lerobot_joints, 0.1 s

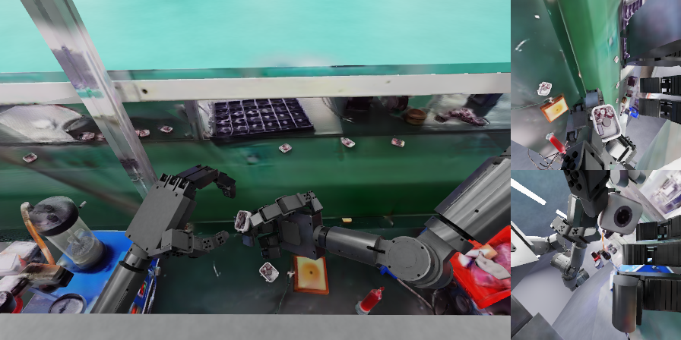R joints -17 80 124 107 -26 -56 57, 308 19 293, -25 90 36, -14 -40 91, 38, tips -58 -63 139, -73 -122 140, -35 -109 117, -6 -90 64. L joints -67 -77 -46 135 109 -16 64, 318 75 329, 11 -70 -70, 98 -3 19, 68, tips -58 73 136, -70 148 128, -48 174 130, -11 105 32. Torso joints 88. Base. Camera 59 2 755, 66 1 -75, 0 -100 0
{"right_j1.pos": -16.6, "right_j2.pos": 79.8, "right_j3.pos": 124.4, "right_j4.pos": 107.2, "right_j5.pos": -25.6, "right_j6.pos": -55.9, "right_j7.pos": 57.4, "right_grip.pos": 31, "right_thumb_x.pos": -58.2, "right_thumb_y.pos": -62.8, "right_thumb_z.pos": 138.8, "right_index_x.pos": -72.8, "right_index_y.pos": -122.3, "right_index_z.pos": 139.6, "right_middle_x.pos": -35.3, "right_middle_y.pos": -109.3, "right_middle_z.pos": 116.8, "right_ring_x.pos": -5.6, "right_ring_y.pos": -90.1, "right_ring_z.pos": 64.2, "left_j1.pos": -67.5, "left_j2.pos": -77.0, "left_j3.pos": -45.5, "left_j4.pos": 135.2, "left_j5.pos": 108.6, "left_j6.pos": -16.2, "left_j7.pos": 63.8, "left_grip.pos": 53, "left_thumb_x.pos": -57.6, "left_thumb_y.pos": 72.8, "left_thumb_z.pos": 135.6, "left_index_x.pos": -70.3, "left_index_y.pos": 147.9, "left_index_z.pos": 128.3, "left_middle_x.pos": -48.2, "left_middle_y.pos": 173.9, "left_middle_z.pos": 129.9, "left_ring_x.pos": -11.1, "left_ring_y.pos": 104.7, "left_ring_z.pos": 32.2, "t1.pos": 87.9, "forward.pos": 0.0, "left.pos": 0.0, "turn_left.pos": 0.0}

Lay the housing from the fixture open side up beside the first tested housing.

{"right_j1.pos": -16.8, "right_j2.pos": 79.9, "right_j3.pos": 124.4, "right_j4.pos": 107.0, "right_j5.pos": -25.6, "right_j6.pos": -56.0, "right_j7.pos": 57.4, "right_grip.pos": 28, "right_thumb_x.pos": -58.3, "right_thumb_y.pos": -62.7, "right_thumb_z.pos": 138.9, "right_index_x.pos": -72.4, "right_index_y.pos": -121.6, "right_index_z.pos": 139.3, "right_middle_x.pos": -35.3, "right_middle_y.pos": -109.3, "right_middle_z.pos": 116.9, "right_ring_x.pos": -5.7, "right_ring_y.pos": -90.0, "right_ring_z.pos": 63.8, "left_j1.pos": -67.8, "left_j2.pos": -76.6, "left_j3.pos": -44.6, "left_j4.pos": 134.4, "left_j5.pos": 109.4, "left_j6.pos": -17.6, "left_j7.pos": 62.6, "left_grip.pos": 55, "left_thumb_x.pos": -57.5, "left_thumb_y.pos": 73.6, "left_thumb_z.pos": 135.1, "left_index_x.pos": -70.3, "left_index_y.pos": 147.9, "left_index_z.pos": 128.3, "left_middle_x.pos": -48.1, "left_middle_y.pos": 173.7, "left_middle_z.pos": 129.9, "left_ring_x.pos": -11.1, "left_ring_y.pos": 104.7, "left_ring_z.pos": 32.2, "t1.pos": 87.9, "forward.pos": 0.0, "left.pos": 0.0, "turn_left.pos": 0.0}
